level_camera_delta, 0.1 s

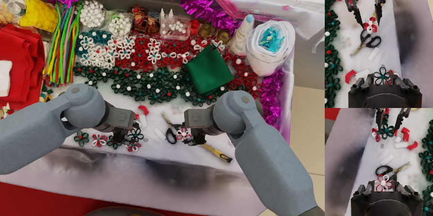R 67 979 158, -33 94 -2, -8 0 100, 41. L -79 978 157, 33 94 -7, -23 1 -97, 38. Camera 1029, 0 97 24, 100 0 0

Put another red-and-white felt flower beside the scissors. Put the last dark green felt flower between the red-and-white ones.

R452504466500492501494 L533503472500494499494
